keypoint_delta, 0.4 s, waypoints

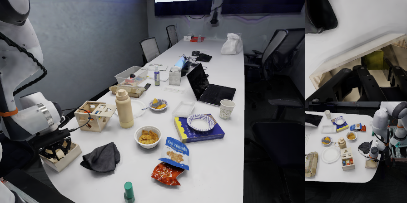R -475 614 479, 10 99 -14, -80 0 -61, 29. Camera 649, -2 53 85, 100 4 0

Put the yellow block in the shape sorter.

R490407518474499477518499517
